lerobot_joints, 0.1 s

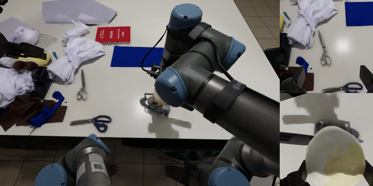R joints -45 -80 -110 -82 90 -121, 385 -114 265, -1 -1 -100, 26 96 -1, 84. L joints -45 -53 -110 -84 70 40, 375 362 444, 51 2 -86, -1 -100 -3, 87. Camera 68 -7 765, 47 2 -88, 2 -100 -1
{"right_j1.pos": -45.2, "right_j2.pos": -80.0, "right_j3.pos": -109.7, "right_j4.pos": -81.5, "right_j5.pos": 90.1, "right_j6.pos": -121.0, "right_grip.pos": 95, "left_j1.pos": -45.3, "left_j2.pos": -52.6, "left_j3.pos": -110.1, "left_j4.pos": -83.8, "left_j5.pos": 70.1, "left_j6.pos": 40.5, "left_grip.pos": 100}

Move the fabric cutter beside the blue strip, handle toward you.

{"right_j1.pos": -45.2, "right_j2.pos": -79.7, "right_j3.pos": -108.9, "right_j4.pos": -81.7, "right_j5.pos": 90.2, "right_j6.pos": -120.9, "right_grip.pos": 49, "left_j1.pos": -45.3, "left_j2.pos": -52.6, "left_j3.pos": -110.1, "left_j4.pos": -83.8, "left_j5.pos": 70.1, "left_j6.pos": 40.5, "left_grip.pos": 100}
